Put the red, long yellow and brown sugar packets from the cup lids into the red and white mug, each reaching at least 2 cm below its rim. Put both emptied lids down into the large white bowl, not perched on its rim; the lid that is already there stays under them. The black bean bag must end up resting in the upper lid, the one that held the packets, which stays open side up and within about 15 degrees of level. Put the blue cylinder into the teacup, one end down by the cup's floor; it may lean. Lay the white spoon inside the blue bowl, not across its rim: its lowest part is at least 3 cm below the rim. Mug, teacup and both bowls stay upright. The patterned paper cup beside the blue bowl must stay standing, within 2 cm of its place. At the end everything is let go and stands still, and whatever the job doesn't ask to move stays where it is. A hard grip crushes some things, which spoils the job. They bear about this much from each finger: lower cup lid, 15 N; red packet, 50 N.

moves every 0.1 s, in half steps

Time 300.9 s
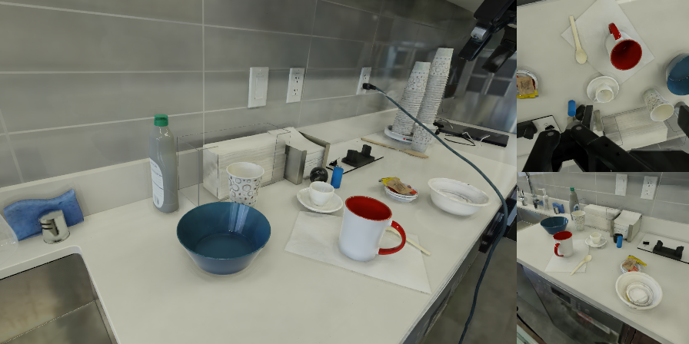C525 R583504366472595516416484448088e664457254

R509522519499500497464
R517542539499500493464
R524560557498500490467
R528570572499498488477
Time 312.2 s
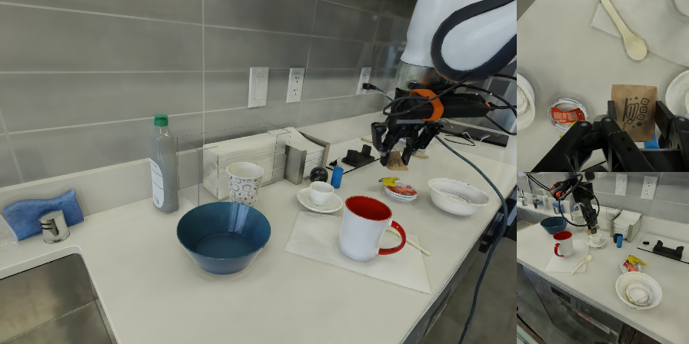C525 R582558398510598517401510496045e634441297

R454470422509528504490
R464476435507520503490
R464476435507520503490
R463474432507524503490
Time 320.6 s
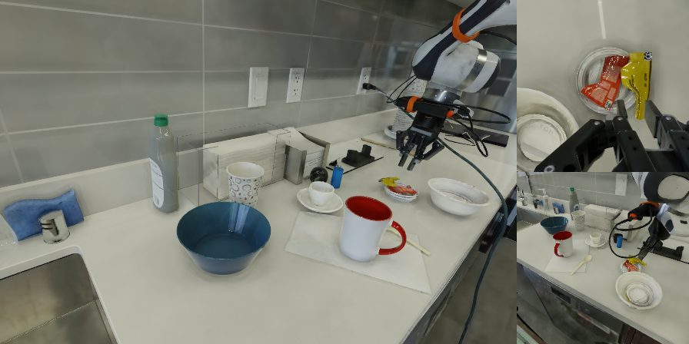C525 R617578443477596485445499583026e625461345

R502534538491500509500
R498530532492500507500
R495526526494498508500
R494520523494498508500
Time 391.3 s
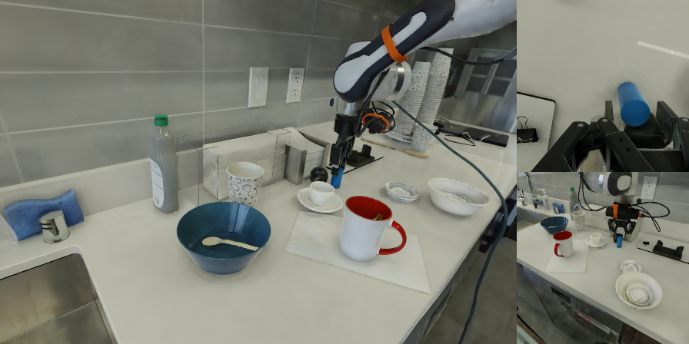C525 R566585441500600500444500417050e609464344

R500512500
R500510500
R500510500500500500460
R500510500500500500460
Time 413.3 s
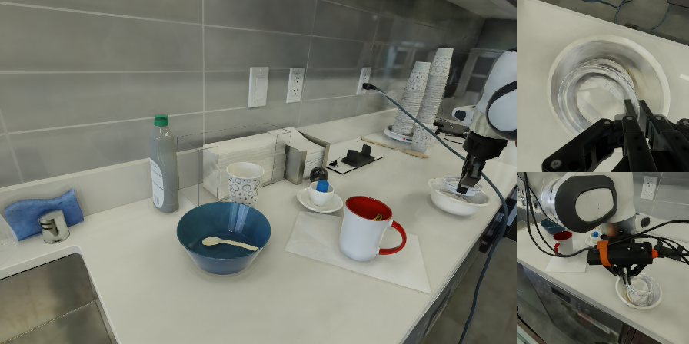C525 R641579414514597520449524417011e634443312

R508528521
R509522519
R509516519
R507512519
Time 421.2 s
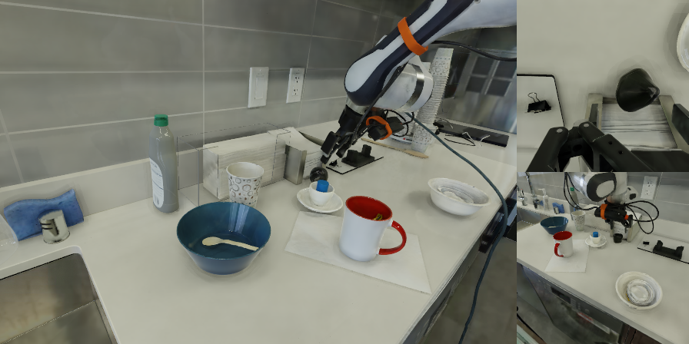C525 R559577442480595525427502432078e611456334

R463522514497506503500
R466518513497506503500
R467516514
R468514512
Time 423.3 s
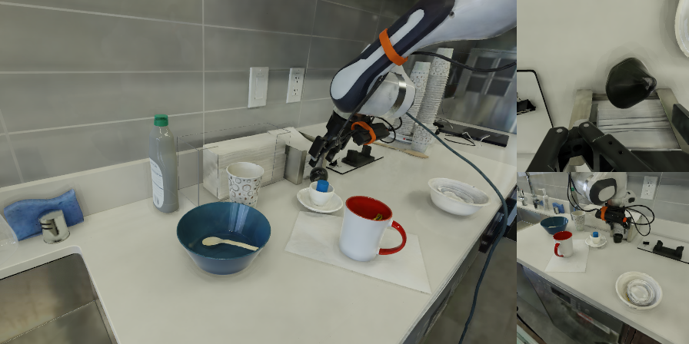C525 R552582445479595525425500434078e607461338

R502498496
R502498496
R502516496
R500534496
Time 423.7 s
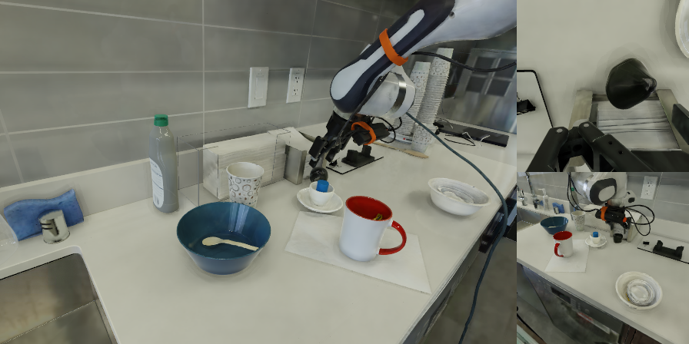C525 R552582445479595524425500434078e607461339

R500548496
R499558497
R497554501
R493544506505500504500
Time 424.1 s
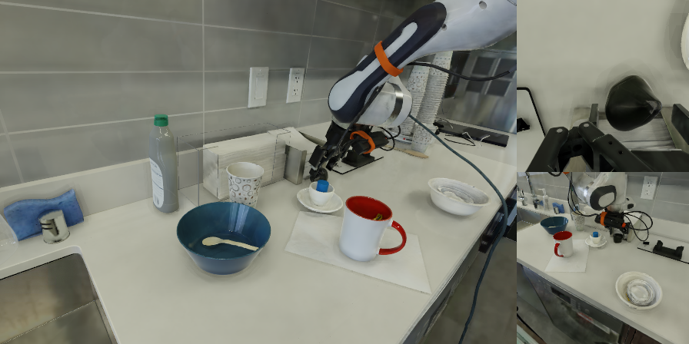C525 R553589443481596522425500434078e606463341

R490534508506500505500
R490524508506500505500
R490516508506500507500
R491512509506500507500
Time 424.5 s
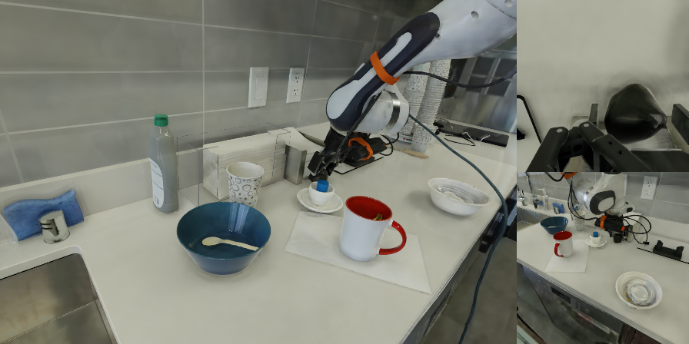C525 R553593443481596523425501434078e605465342

R491508509504500506500
R492506507504500506500
R492504507504500506500
R491504509504500506500
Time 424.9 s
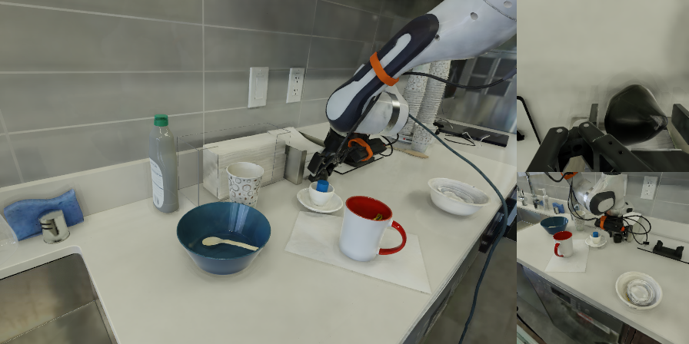C525 R553593443481595523425501434078e605465343

R491504509504500506460
R492504507504500506460
R496504505503498503460
R498502504502498501460
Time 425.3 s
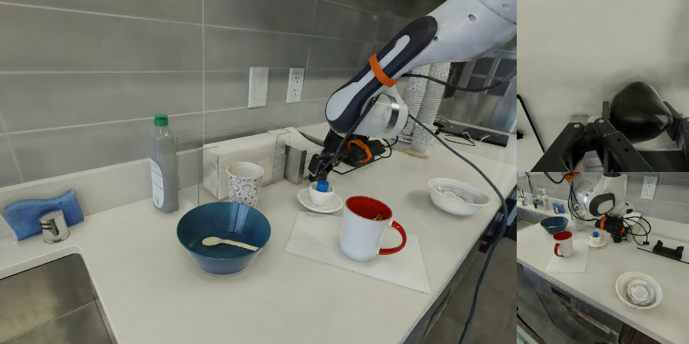C525 R552593444479595525424500435051e605466343

R498500499502498501460
R501502498500500500460
R501502498500500500460
R501502498500500500460
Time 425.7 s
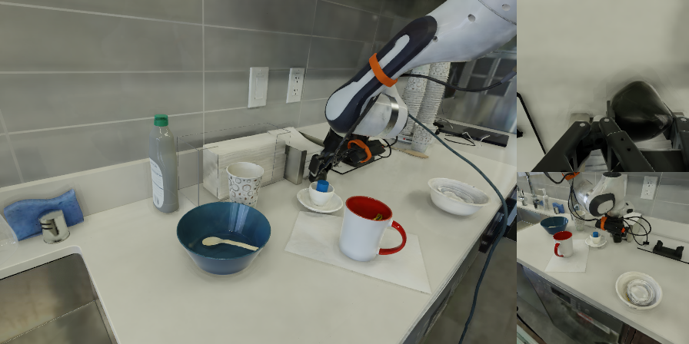C525 R552593445478594525425500434047e605466343

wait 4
R502490495
R505478494
R510450487
R515422481
R521394472
R530376463
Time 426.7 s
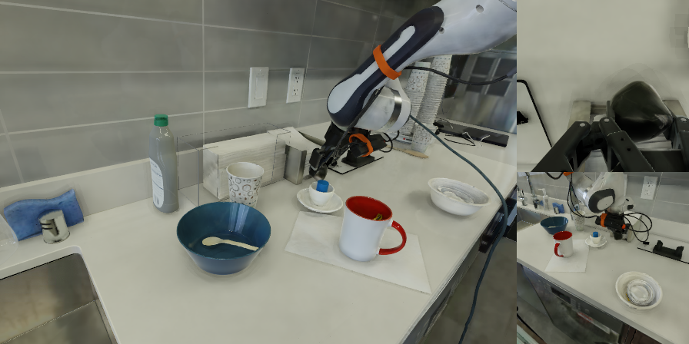C525 R552587445477594527425500434047e606463341

R531400461
R530430463495500496490
R526462468494500495490
R521482472494500493490
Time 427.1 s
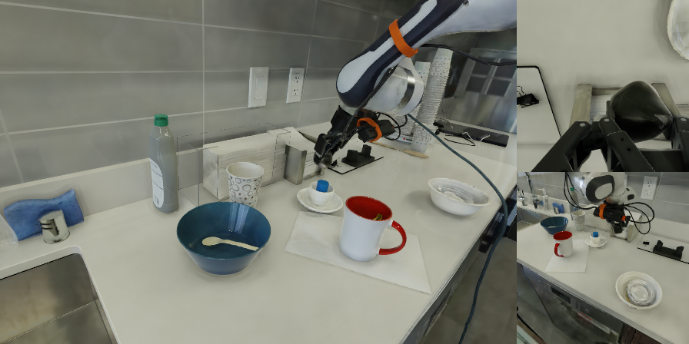C525 R553577443476593527425500434047e610458336

R520490476494500493490
R518488480494500493490
R515484482495502496490
R508482488
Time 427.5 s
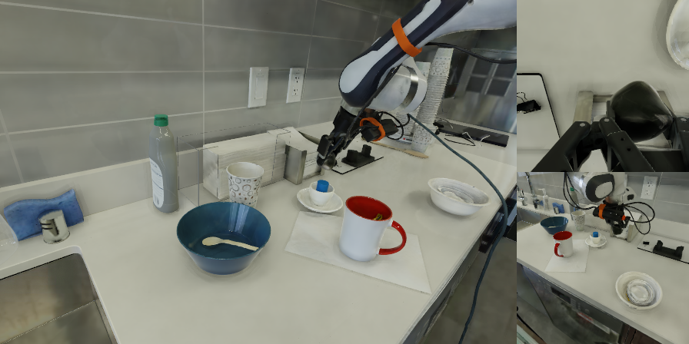C525 R555578441478594525425500434047e610457335

R503486493
R500494496
hold
R499506502
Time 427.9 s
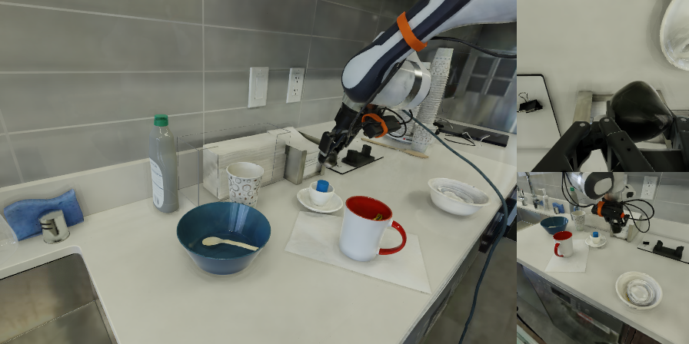C525 R555575440479595525425500434047e611455333

R498506504
R499504506
R499504506
R498504505
R498504505
R498504505
R498504505
R528502502
R557498495502502501490
R584496490502504501490
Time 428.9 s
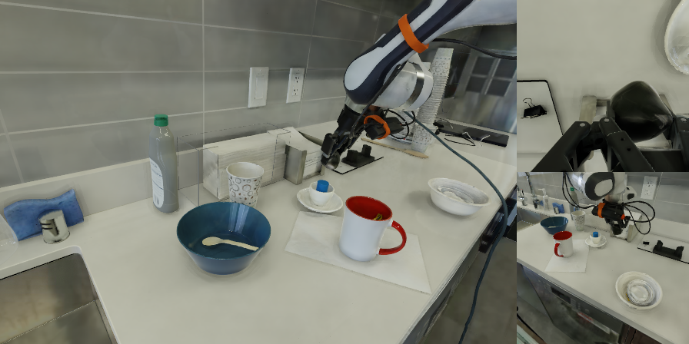C525 R559577440480595524424500435047e612455333

R574492488
R577484480
R577478476503502503490
R588476472
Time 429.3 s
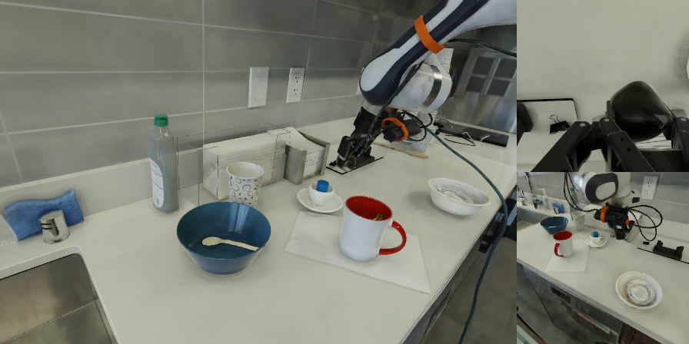C525 R571577439481595524422500437047e615453331

R571478475
R573478474505502504490
R576480473505502504490
R588480472505502504490
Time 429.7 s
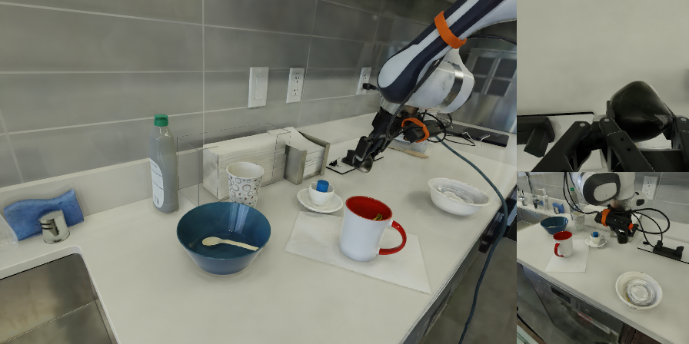C525 R581576438482595524421500439047e619451329

R570482477505500504490
R574480477505502502490
R577478476505502502490
R587478474505502502490
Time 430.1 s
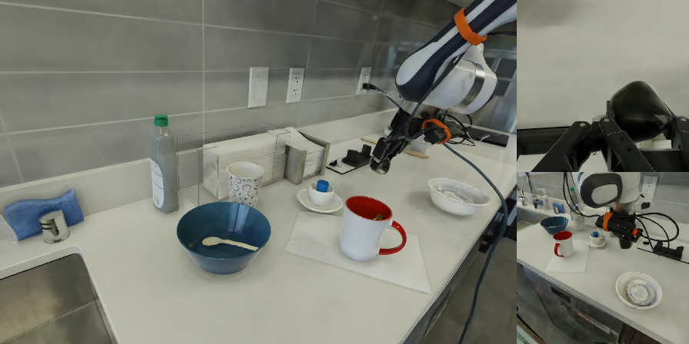C525 R593575435482595524420500440047e623449326

R567480478505502504490
R572480478505502504490
R575480475505502504490
R587480474505502504490
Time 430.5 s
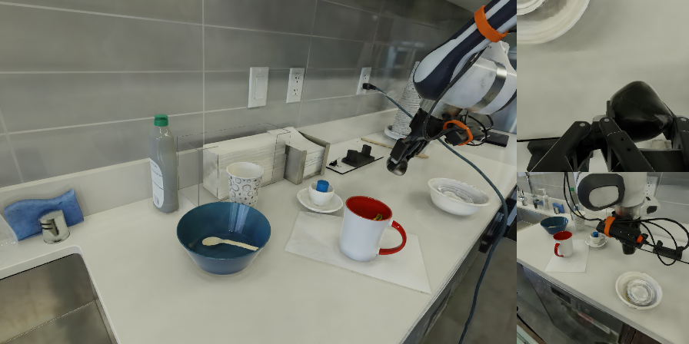C525 R606574433483595525418500443047e626447322

R568482476
R571480475
R572480473503500503490
R583480472
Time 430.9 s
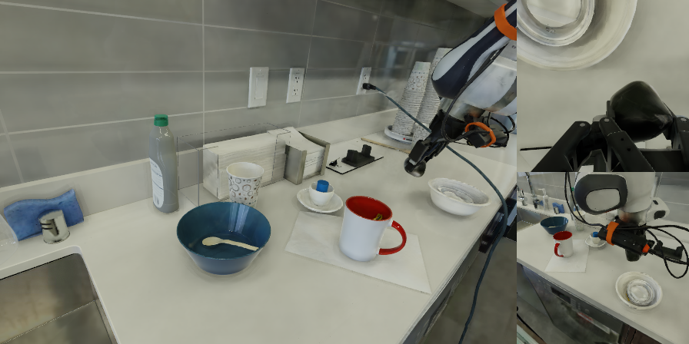C525 R616574432483595526417501444047e629446320

R564482475503500503490
R567480474
R568480472502500505490
R580480470502502505490
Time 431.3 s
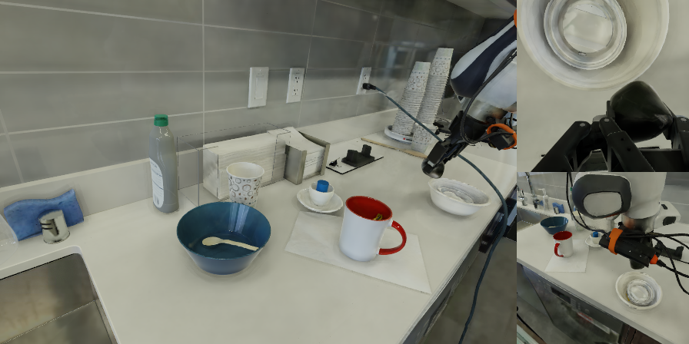C525 R628573430484595527416502446047e631445318

R563480474
R565486473
R565490473502500505490
R576496473502502505490
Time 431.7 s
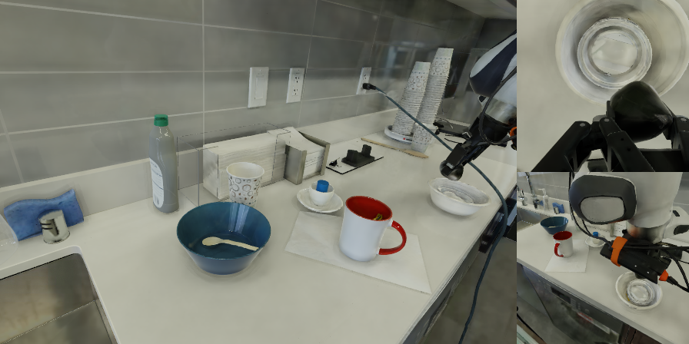C525 R641573428485595528415502448047e634444316

R557494476
R532514482
R506530487502498505490
R493542492502496505490
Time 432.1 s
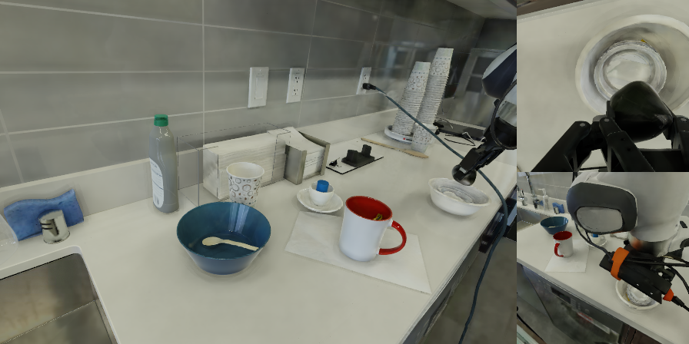C525 R647574425485595528414501449047e635444316

R495546498
R498538504
R498532508
R499526511
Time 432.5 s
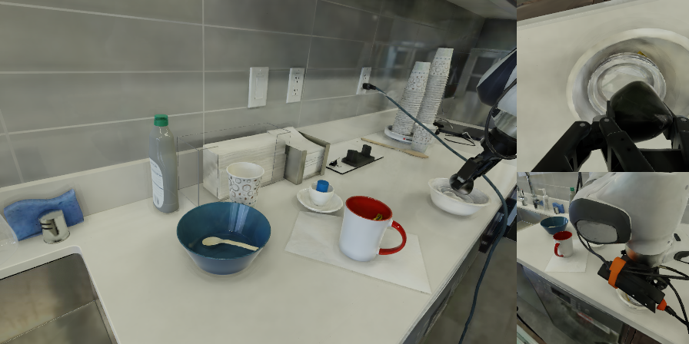C525 R646581423483595526414498449047e635446320

R500522513
R500516513
R502516514
R502516514
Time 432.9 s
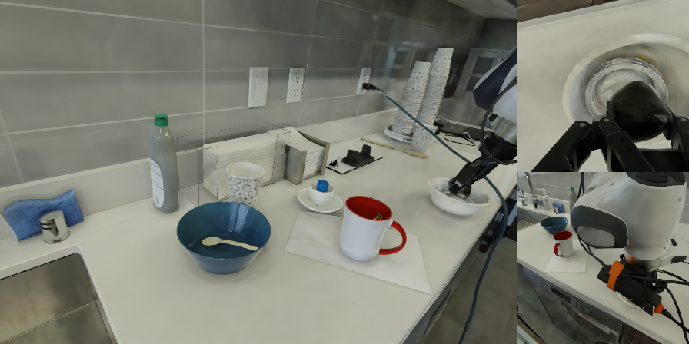C525 R646584423483595526414498449047e634447323

R504514515
R504512515
R504510515
R503506517
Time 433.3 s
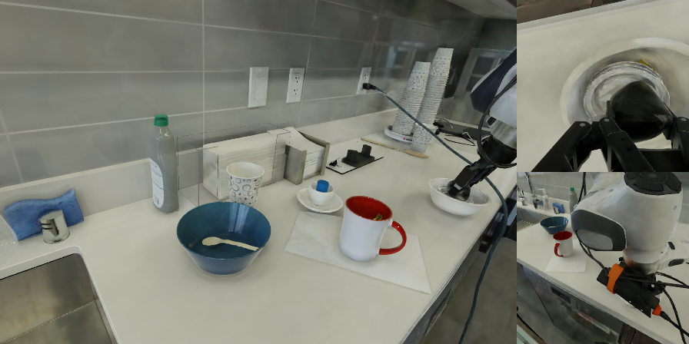C525 R646586423483595526414498448047e634447324

R505504518
R505500518
R506500516
R506498516
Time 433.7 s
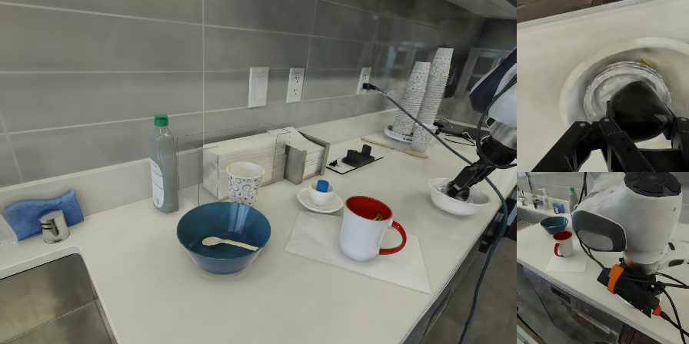C525 R646586423483595526414499448047e634448324

R504500515
R505500513
R503500508
R502500505
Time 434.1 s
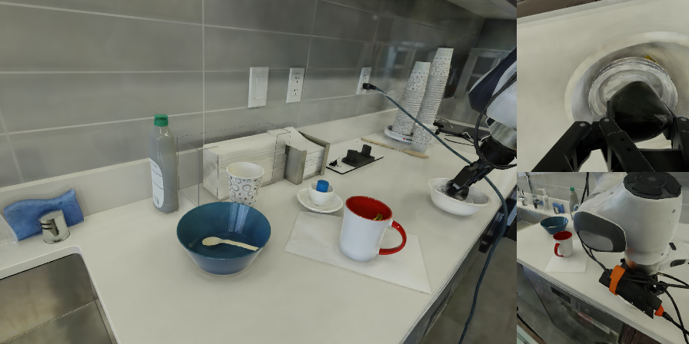C525 R647586425483594528415500448047e634448325

hold
hold
hold
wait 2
R499500497500500500514
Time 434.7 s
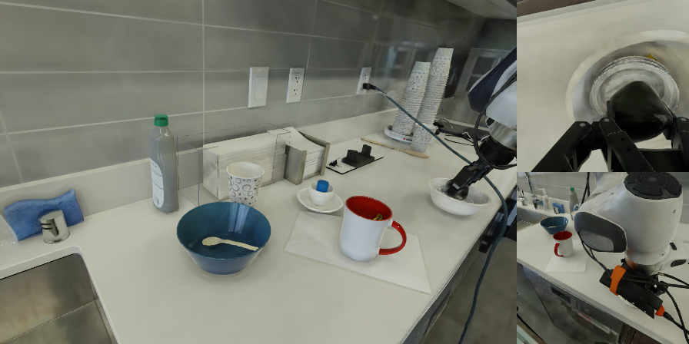C525 R647586425483594528415500448047e634448325

R499500497500500500513
R499500497500500500513
R499500497500500500508
hold
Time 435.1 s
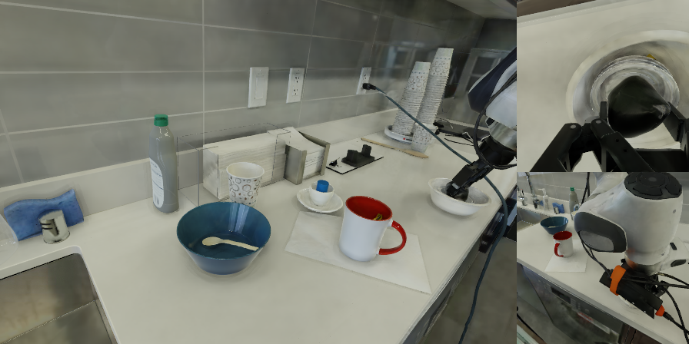C525 R647586425483594528415500448060e634448325

hold
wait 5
R499454497
R499410497
R499368497
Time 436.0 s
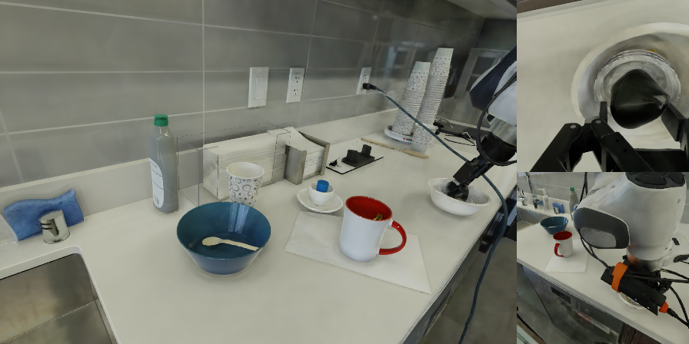C525 R647581427485594529415502447060e634447322

R496340489
R495374482496504505500
R495420478496504505500
R497466477494504504500
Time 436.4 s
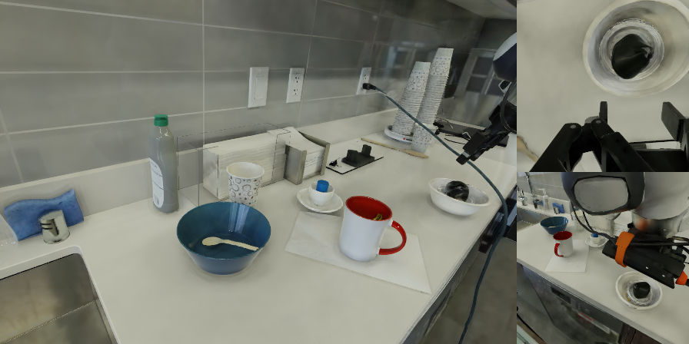C525 R646563428483593532415503448060e636443310

R500498476490502502500
R502508477488502501500
R503506479491502500500
R501502487494502499500
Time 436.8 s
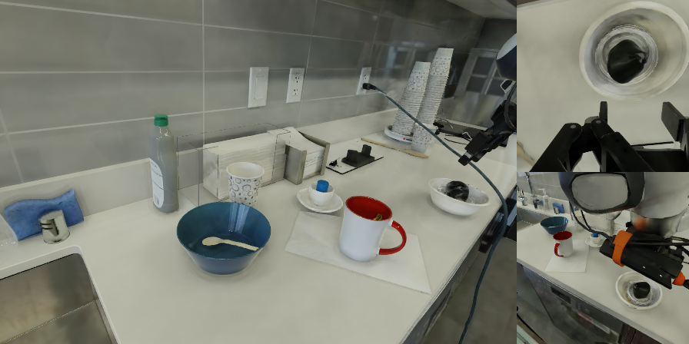C525 R647564426483594529415501448060e636443309

R499498493
R497496497
R498494499
R500494500
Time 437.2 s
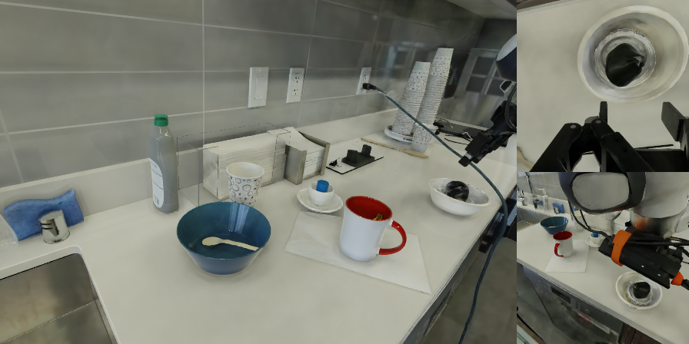C525 R647564425484595528414500448060e637443309

R500494500
hold
hold
hold
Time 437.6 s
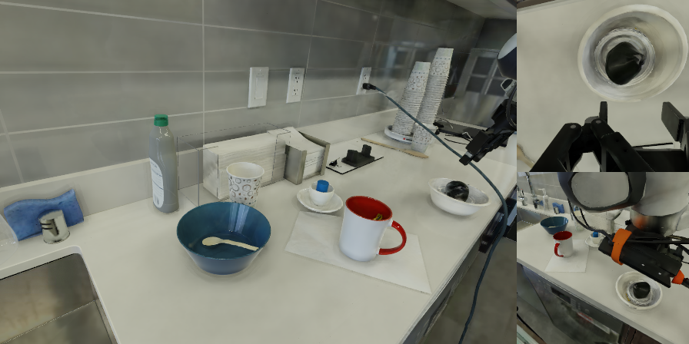C525 R647563425483594528414500448060e637442308

hold
hold
hold
hold
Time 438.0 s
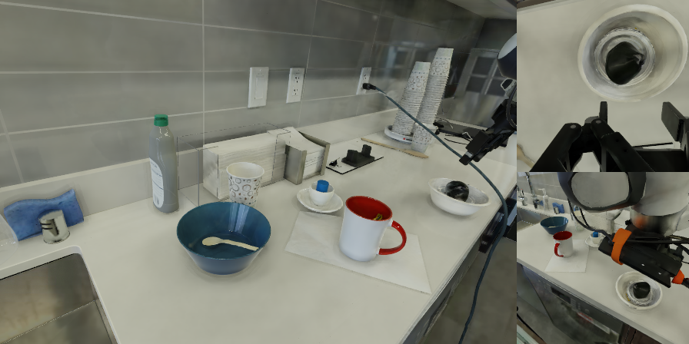C525 R647563425483594528414500448060e637442308

hold
hold
hold
hold
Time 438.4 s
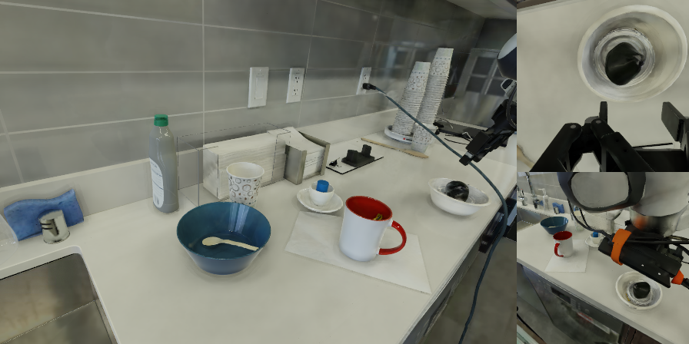C525 R646563425483594528414500448060e637442308

hold
hold
hold
hold
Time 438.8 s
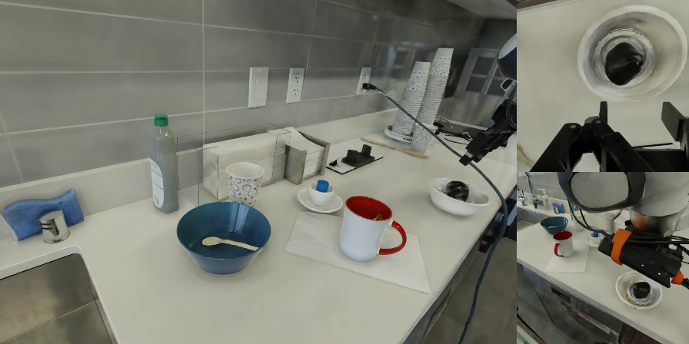C525 R646563425483594528414500448060e637442308

done
